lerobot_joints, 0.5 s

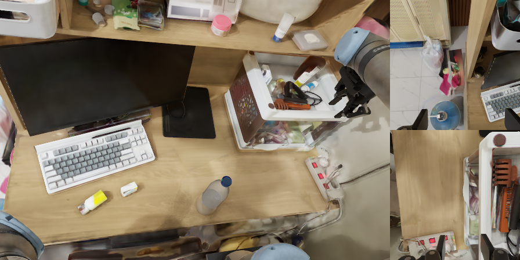R joints -118 -96 -105 -65 92 -117, 414 -658 395, 8 0 -100, 100 -2 8, 45. L joints -44 -53 -111 -85 70 41, 373 368 627, 49 2 -87, 2 -100 -1, 88. Camera -7 10 947, 51 -29 -81, -16 -96 24
{"right_j1.pos": -117.6, "right_j2.pos": -96.4, "right_j3.pos": -104.8, "right_j4.pos": -64.8, "right_j5.pos": 92.0, "right_j6.pos": -116.5, "right_grip.pos": 52, "left_j1.pos": -43.8, "left_j2.pos": -52.5, "left_j3.pos": -110.8, "left_j4.pos": -84.9, "left_j5.pos": 70.2, "left_j6.pos": 41.2, "left_grip.pos": 100}

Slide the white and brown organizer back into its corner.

{"done": true}
